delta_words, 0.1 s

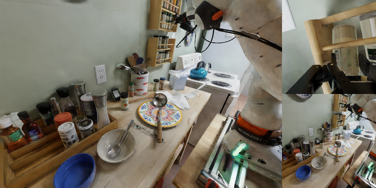R 290 -153 1152, -48 13 87, -86 -25 -44, 43. Camera 407, 2 46 89, 100 -4 0

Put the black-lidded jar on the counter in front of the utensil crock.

R right 16 up 20 near 21 tipaway 3 cw 1 tipleft 2 close 40
